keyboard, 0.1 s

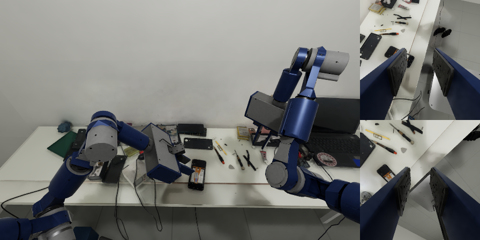R 289 463 411, 1 100 0, 68 0 -73, 26. L 26 479 323, 62 77 16, 26 0 -97, 35. Base. Camera 748, 0 66 75, 100 0 0

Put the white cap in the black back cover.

R> x1 L> x1 B 5 2 0.0
